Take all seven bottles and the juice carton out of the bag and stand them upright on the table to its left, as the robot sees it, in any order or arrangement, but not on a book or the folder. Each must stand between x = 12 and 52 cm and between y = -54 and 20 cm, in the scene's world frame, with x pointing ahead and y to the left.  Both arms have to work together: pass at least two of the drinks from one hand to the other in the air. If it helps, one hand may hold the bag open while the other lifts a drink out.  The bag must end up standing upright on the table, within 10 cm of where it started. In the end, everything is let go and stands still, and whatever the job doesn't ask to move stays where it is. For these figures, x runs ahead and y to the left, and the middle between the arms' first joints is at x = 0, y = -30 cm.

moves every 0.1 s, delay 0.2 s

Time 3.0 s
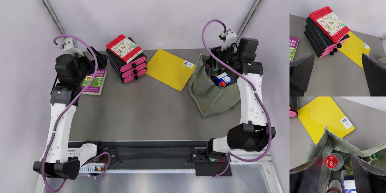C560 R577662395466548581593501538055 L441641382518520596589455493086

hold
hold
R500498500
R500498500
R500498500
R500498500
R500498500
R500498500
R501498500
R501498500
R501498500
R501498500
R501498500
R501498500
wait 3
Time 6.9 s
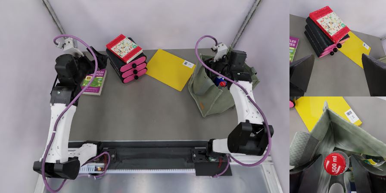C560 R575680394464550579591502540055 L441641382518520596589455493086

hold
hold
hold
hold
hold
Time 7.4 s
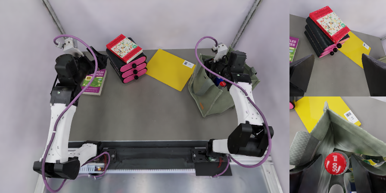C560 R575680394465548580592501540055 L441641382518520596589455493086

R499501499499500500460
R499501499500500500460
R500501499500500500460
R500501499500500500469
R500501500499500500469
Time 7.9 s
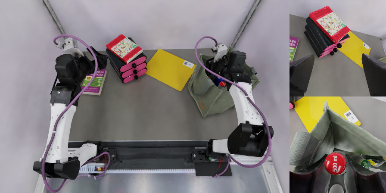C560 R575680394465548580592501540032 L441641382518520596589455493086

R500501500499500500469
R500494500 L504500498501502501500
R501486499 L508499497501505502500
R502471497499503500490 L515499494502509504500
R503457496500505500490 L521498491504513505500
R502455498502505500490 L521498491504513505500
R503440502507505501490 L521497490505514505500
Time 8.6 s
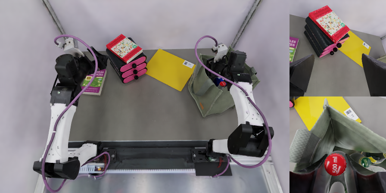C560 R575680392466552579592502538032 L442641382520520596589456490086

R502425507512505501490 L522493491506514505500
R499425511516503502490 L518493493505511504500
R498416513519503502490 L520493492506512504500
R497427514520501502490 L514493494505509503500
R499434514519501501490 L510493496505507502500
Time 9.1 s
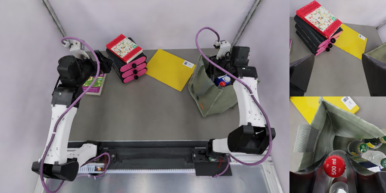C560 R577674388473561574595505530032 L448642380532520593589460478086

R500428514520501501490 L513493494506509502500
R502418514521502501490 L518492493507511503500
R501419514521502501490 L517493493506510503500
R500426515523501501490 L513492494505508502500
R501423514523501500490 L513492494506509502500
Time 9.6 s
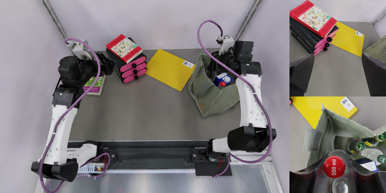C560 R577667388475562575596506527032 L452642378538518590588463470086

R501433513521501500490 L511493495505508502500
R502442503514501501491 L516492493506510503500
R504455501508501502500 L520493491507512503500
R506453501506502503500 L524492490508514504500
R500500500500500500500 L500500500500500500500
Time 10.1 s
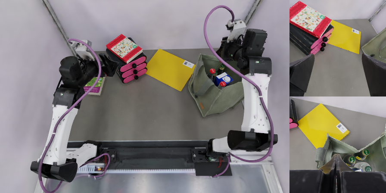C560 R578644391477543587597500526000 L456641377545517588586466463086

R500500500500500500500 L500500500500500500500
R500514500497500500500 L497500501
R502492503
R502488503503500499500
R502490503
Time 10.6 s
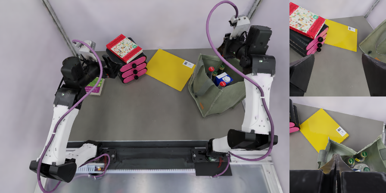C560 R578640391477541588597500525000 L459641376550516585584468457086

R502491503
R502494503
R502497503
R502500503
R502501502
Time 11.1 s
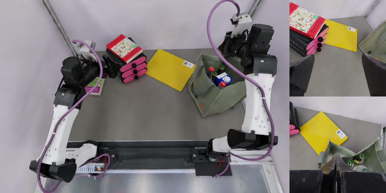C560 R578637391477539589597499525000 L459641376550516585584468457086

hold
hold
hold
hold
hold
